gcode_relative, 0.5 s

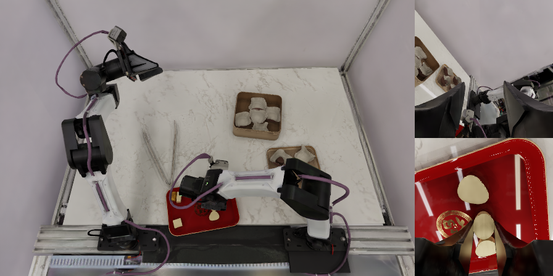R 117 21 25, 33 -4 -94, -13 -99 0, 26. L 443 194 353, 26 -95 18, -50 3 87, 51. Camera -160 11 969, 49 3 -87, 1 -100 -3

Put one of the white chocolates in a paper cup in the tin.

T1 G91 G1 X38.6 Y-7.3 Z76.3 A10.0 B-4.3 C2.9 S19.9
T2 G91 G1 X0.0 Y0.0 Z0.0 A0.0 B0.0 C0.0 S52.3
